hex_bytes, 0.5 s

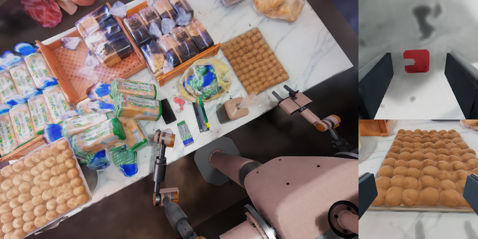R 624 917 312, -43 39 82, 89 0 46, 78. L -102 1030 22, 2 100 1, 85 -2 52, 46. Camera 1048, 0 99 14, 100 0 0

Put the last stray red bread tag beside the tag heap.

8008008008008008000248087F7829800800800698
